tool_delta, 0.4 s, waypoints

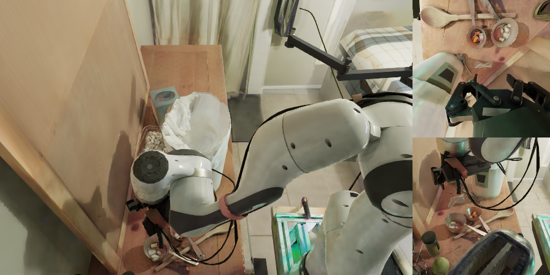R -165 786 453, -15 94 31, -84 4 -54, 82. Camera 941, 0 74 67, 100 0 0

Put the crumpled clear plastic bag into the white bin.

R506500529500497511499
